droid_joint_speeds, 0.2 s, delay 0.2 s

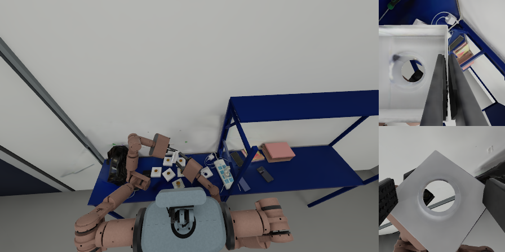R joints 94 -107 -101 -97 63 36 45, 443 34 307, 72 69 9, -27 40 -88, 82. L joints -139 -106 111 -104 -44 113 -120, 485 55 341, 14 -70 -70, 82 -31 48, 2. Camera -101 -22 1219, 68 -4 -73, -6 -100 -1

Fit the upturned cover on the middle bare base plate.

[0.00, -0.01, 0.02, 0.00, -0.03, 0.01, 0.02, 0.80, 0.00, 0.00, 0.00, 0.00, 0.00, 0.00, 0.00, 1.00]
